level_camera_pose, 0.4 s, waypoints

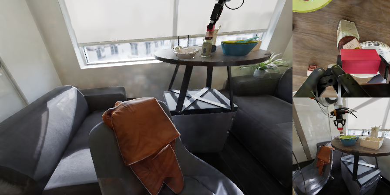R 357 -11 753, -22 97 14, -55 0 -83, 59. Camera 144, -3 47 88, 100 6 0
R589497438478597514445500417059

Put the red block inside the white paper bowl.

R588495438479597514443500418019
